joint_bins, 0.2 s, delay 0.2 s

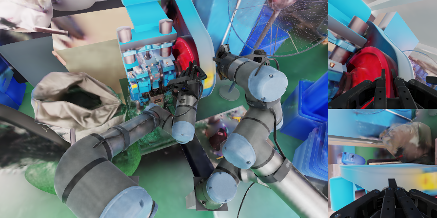R joints -40 -45 -116 -56 55 107, 412 -179 602, 86 13 -49, -47 -18 -87, 0. L joints -126 -88 -126 42 116 -32, 426 -97 560, 98 -17 13, -21 -79 57, 13. Camera -112 23 1055, 54 0 -84, 1 -100 1

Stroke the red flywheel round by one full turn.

128 128 128 128 128 128 0 128 129 129 124 129 127 35
